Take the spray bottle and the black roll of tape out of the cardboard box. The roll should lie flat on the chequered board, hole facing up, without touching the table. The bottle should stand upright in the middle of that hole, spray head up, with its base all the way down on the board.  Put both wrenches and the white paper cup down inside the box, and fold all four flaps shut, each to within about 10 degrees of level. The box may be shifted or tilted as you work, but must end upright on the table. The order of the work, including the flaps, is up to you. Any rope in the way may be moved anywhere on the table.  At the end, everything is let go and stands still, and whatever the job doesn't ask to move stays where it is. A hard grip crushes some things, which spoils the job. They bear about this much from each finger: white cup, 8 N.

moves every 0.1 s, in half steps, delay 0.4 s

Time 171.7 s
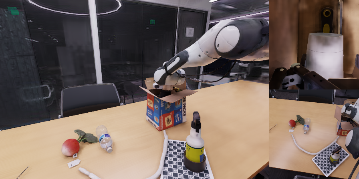C517 R547609456493600502551505414088e587497351

R500496497
hold
hold
hold
hold
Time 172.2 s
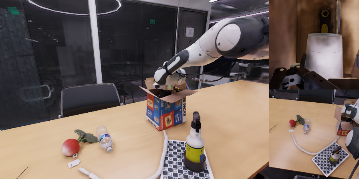C517 R548609456493600502551505414088e588496350

R498462501
R498424501
R498380501
R499350498
R499338496497500500485
R498338497496500501485
R495344496496500501462
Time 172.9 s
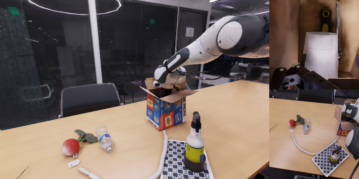C517 R548604456493600503550506414088e588494349

R493352498497500502472
R480368493497502500460
R467380490498506497460
R442404479500510493460
R426422471502512489465
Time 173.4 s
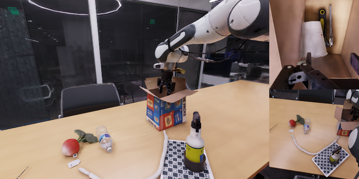C517 R548574456494600503550506414069e589483342

R419450466501514484470
R422468466503516480480
R430482470504516479490
R432488473504518479500
R434488472504518479500
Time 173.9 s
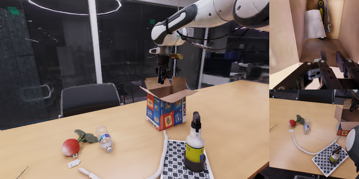C517 R539553451495600503546505411020e587478337

R432488473504518479500
R452492489504514482490
R448498491507514482495
R442506493507514482495
R433510490507516480500
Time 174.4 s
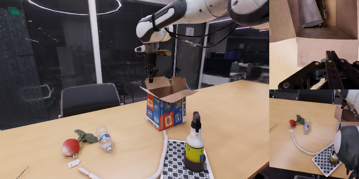C517 R524550442503600504538503407005e580477334

R428530491507512480500
R429548496508510481500
R446552505508506484500
R478568517505504486500
R503578528503502488500
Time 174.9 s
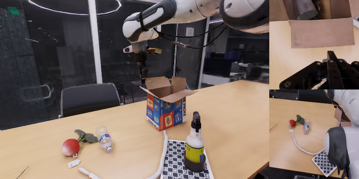C517 R511549434513599506529502404000e572480332

R515568534503502490500
R538550544502502493500
R556532548
R577494550503500500500
R591464552501498504500
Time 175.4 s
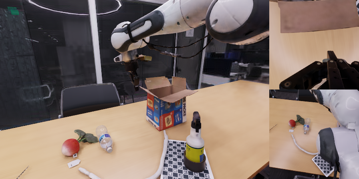C517 R503559430520598505526500403000e565486333

R596452545500498507500
R595450536500500510500
R572464523498502511500
R568484521500510513500
R570500523501520514500
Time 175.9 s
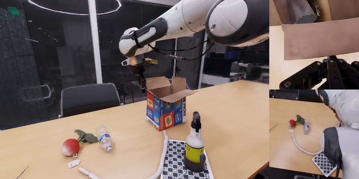C517 R515562437521598505523500403000e568486335

R568526527501528514500
R566546525501536514500
R548560521501538514500
R534566515502540513500
R517552512503540510500
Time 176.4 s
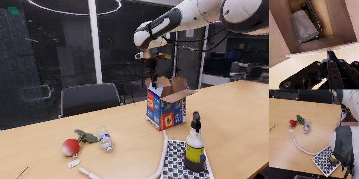C517 R531557443515599503515501401000e577480335

R508538511503540508500
R519486528506540511500
R536440548508538514500
R558410564509536516500
R571392574510536517500
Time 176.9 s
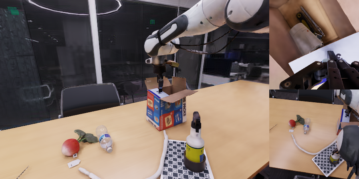C517 R540567446508600501490502401000e582479336

R573408568508532514500
R570428560506528511500
R561450552503524508500
R560466550504522505500
R564474552505520504500
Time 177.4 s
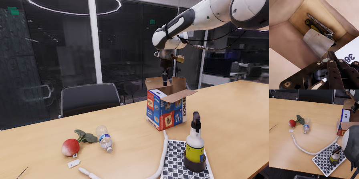C517 R550556455501600506465506406000e586477336

R568478554505520504500
R546488545502514503500
R549490548505516504500
R552492553505516504500
R563490560507520502500
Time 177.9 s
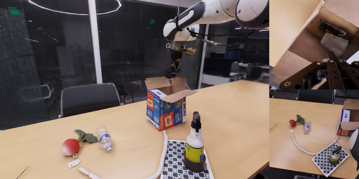C517 R565546463498599511450508414000e591477337

R546494555505514504500
R546510558505514504500
R544526562505514504500
R523556558503512500500
R504580555501508502500
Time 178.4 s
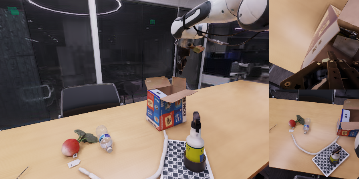C517 R578542469497599515440510420000e595478339

R489570546
R459556528498502501500
R434538512496504501500
R436520508
R426514495493510500500
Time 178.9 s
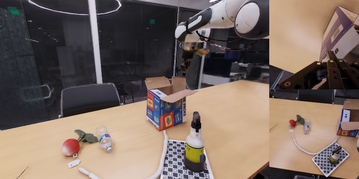C517 R585548474497599515434510426000e596482343

R424514485490520503500
R428530481487526502500
R436542485487526500500
R451546492489522498500
R466550498490520500500
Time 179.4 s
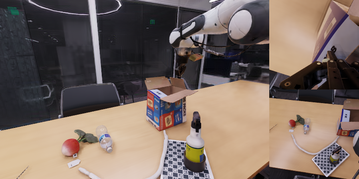C517 R575554473497599513430507428000e593485345

R478546504492518499500
R484540505493516498500
R488534507493514498500
R485530506494512499500
R487522510496508498500
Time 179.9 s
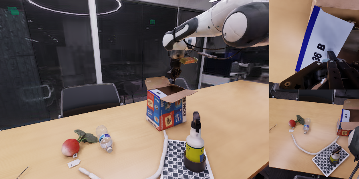C517 R565560468497600507420502440000e589487345

R489520508496510498500
R490522510497512500500
R489524508497516500500
R490524510497514500500
R490522510499510498500
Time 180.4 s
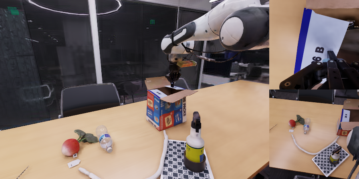C517 R564565467497600504415500447000e588489346

R491518512
R491514512
R491512512
R493512510
R494512512
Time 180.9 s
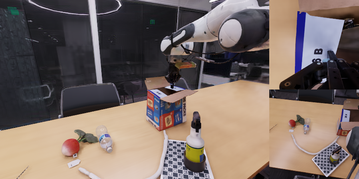C517 R564567467497600503411499455000e588489346

R494512512
R494512509
R498512507
R498510504
R500510503
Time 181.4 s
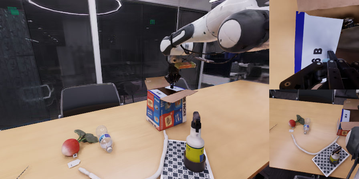C517 R563567467498600504411500455000e587490346

R500510500
R502510499
R503510498
R503510498
R496484495498498497500
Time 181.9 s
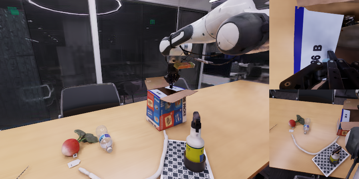C517 R562567468498600504411500455000e587491347

R491460494501498494500
R465456486509492486500
R440454480518486477500
R448462477518486477500
R440470467522484473500
R444474462524484469500
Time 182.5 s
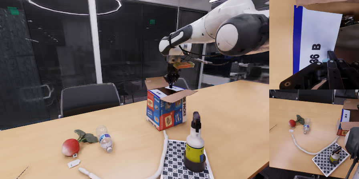C517 R561566468499600505411501454000e586491347

R461476464521486474500
R453476458522484473500
R449476458524482472500
R461476462521484474500
R452478459522482473500
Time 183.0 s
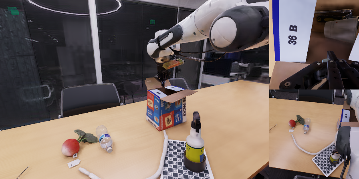C517 R547563467512598517417519448000e577488341

R444476459526480471500
R456476465522484476500
R448478461524482475500
R442476463524480472500
R456478468522482476500
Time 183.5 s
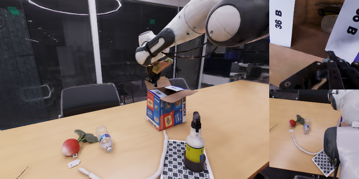C517 R534562463526591532427540445000e569484334

R446482481524480475500
R438486497528478474500
R456490505522484479500
R456500531521484482500
R456502558522484483500
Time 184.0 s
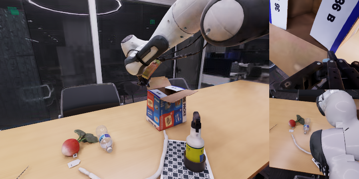C517 R521560457536580547441559445000e561484327

R457500572522484483500
R466504588525484484500
R476506601524484485500
R484500582519488488500
R518496574514490492500
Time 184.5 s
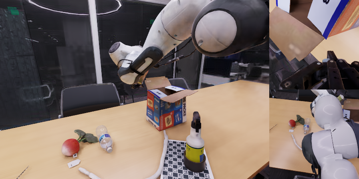C517 R511561459540569560453572448000e555489325

R546488568508492494500
R546482551505492496500
R551466522503494498500
R551456492502492496500
R559458458493496500500
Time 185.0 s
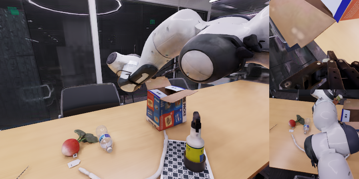C517 R509564471542560568461580454000e551500331

R571462432485502506500
R558470431485502506500
R568484427477506512500
R576500421470508517500
R566508431472506516500
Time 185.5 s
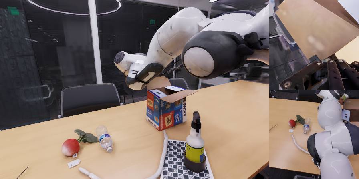C517 R517560477542558570462581456000e554498332

R572522433467508520500
R575532434464510522500
R561528442469508518500
R562532446466510521500
R560538447464512525500
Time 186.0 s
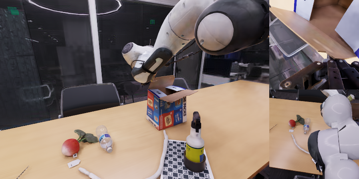C517 R530558469542567561452573452000e560486328

R552536453463512528500
R544530462465510526500
R520490460474508519500
R505462454481506512500
R480458433491504502500
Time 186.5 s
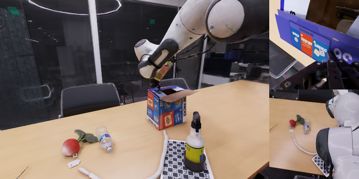C517 R542566464538582543437557447000e566481329

R460458413498504494500
R453466398504508489500
R456474388508510484500
R465478384510510480500
R474480385510510480500
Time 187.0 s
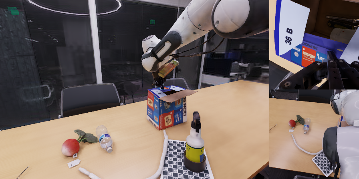C517 R547566461533589532429546447000e571480331

R490480410508508484500
R492480413509508486500
R494480412511508484500
R487480402511510482500
R490480417509506486500
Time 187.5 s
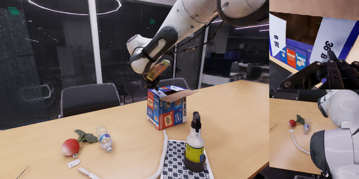C517 R534563443543584534429554455000e565475322

R492488413511504484500
R501496412511506482500
R508500414511506482500
R519516416511502482500
R532528419513500480500
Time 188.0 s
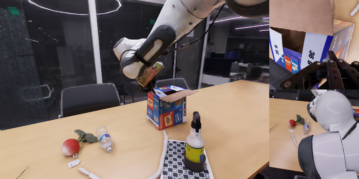C517 R528563430552577535431563464000e562473315

R542534423512498479500
R556542431510498480500
R562544436510496480500
R560536447508496484500
R570522473506494488500
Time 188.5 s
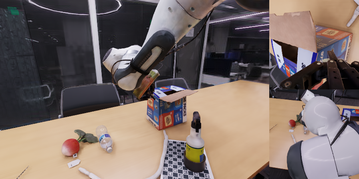C517 R527568417562569538437572472000e559473309

R578508497504492492500
R573478518502492496500
R565456524500492500500
R533426520498492504500
R505406514496490505500
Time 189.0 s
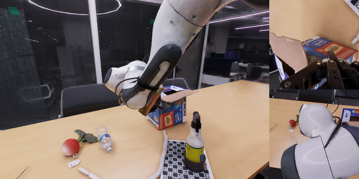C517 R537578410570559540445581478000e557472307

R481400522495488504500
R469398536496490501500
R472420556492492506500
R474446572486492511500
R485472556486494511500
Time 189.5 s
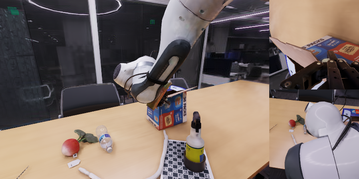C517 R545570416571557541445581481000e561470307

R488494567480494517500
R486514575478494524500
R485518564481494522500
R492524569481492524500
R492530566479492526500
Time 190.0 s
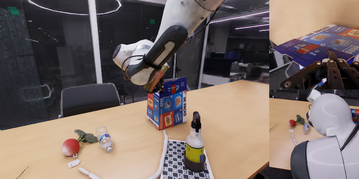C517 R541557426566563541441577478000e564469310

R492532559481492524500
R495530554484492525500
R495526544484492522500
R495524534486492521500
R495518526488492517500
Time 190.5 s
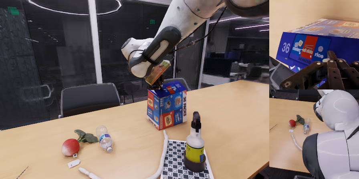C517 R541561438556576533430565470000e564473318

R494514522489492516500
R492510519491492514500
R490506513493492510500
R491506512492492513500
R493510510491492514500
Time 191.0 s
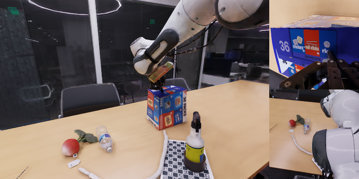C517 R543566445546584527423553466000e566476324

R494514512489492518500
R496512511491492514500
R496512508493492510500
R494512505495492506500
R491512502496492505500
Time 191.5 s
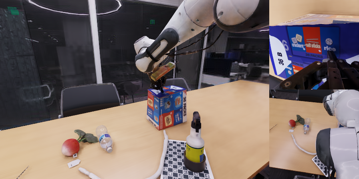C517 R543567447541588524419547464000e568477326

R491512502498492504500
R491512502498492504500
R493512500498494504500
R493512498498494504500
R493512498498494504500
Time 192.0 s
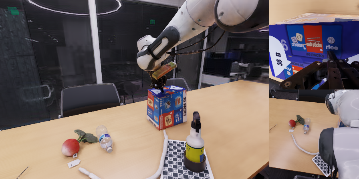C517 R544567448537590522418543462000e569477328

R493486498498496504514
R493462498
R493420498498496504536
R495384494497496502527
R499354488496496501540
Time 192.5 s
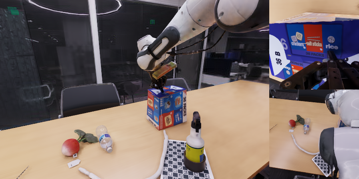C517 R544567448537590522418543462001e570477328

R501340484496496501540
R504380482496496501540
R504426482494498502540
R505468484494498502539
R505490486496498501529
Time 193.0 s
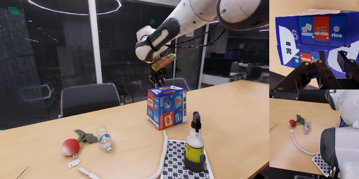C517 R542553450536590523418543461036e571476327

R505492486496498501520
R505492486496498501511
R506492488
R504490489
R504488492
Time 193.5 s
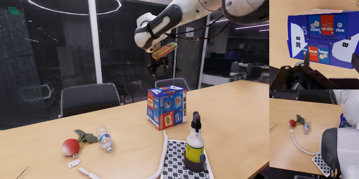C517 R542542450535591523418542461082e572474326

R502490493
R501494494
R502500496
R500504497
R502506499
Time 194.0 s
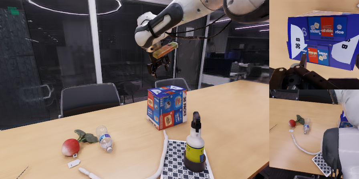C517 R543541449535591522418541460089e573474326

R502504499
hold
hold
hold
hold
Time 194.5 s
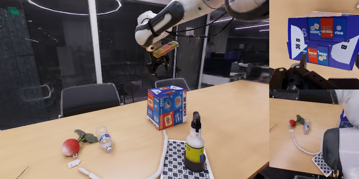C517 R543541448535591521418541460089e573473325

hold
hold
hold
hold
hold
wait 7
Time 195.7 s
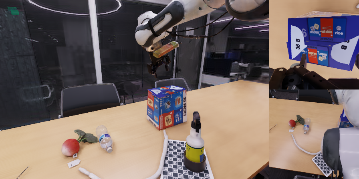C517 R543541448534591522418541459089e573473325

hold
hold
hold
hold
hold
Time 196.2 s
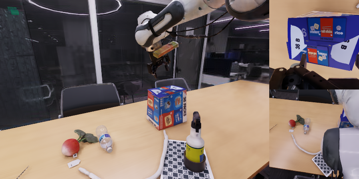C517 R543541448534591522418541459089e573473325

done
